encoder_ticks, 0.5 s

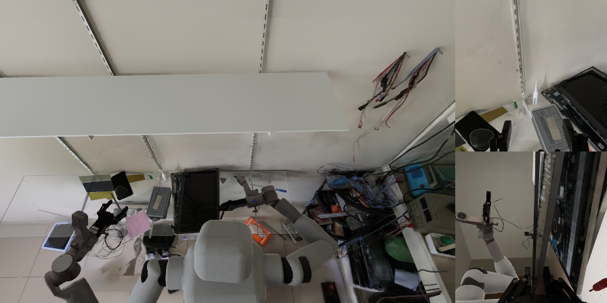R joints 29 46 -47 -102 136 60 0, 294 28 89, -21 98 -6, 1 -6 -100, 16. L joints 63 28 -93 -126 -64 34 -60, 256 441 253, 89 -38 -24, -39 -92 1, 70. Camera -98 -10 1182, 55 -1 -83, -2 -100 0
2377,2567,1511,893,3594,2732,2045,16,2761,2365,995,618,1319,2430,1369,70

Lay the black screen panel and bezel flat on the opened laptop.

2547,2507,1362,1001,3625,2767,2069,0,2761,2365,995,618,1319,2430,1369,70
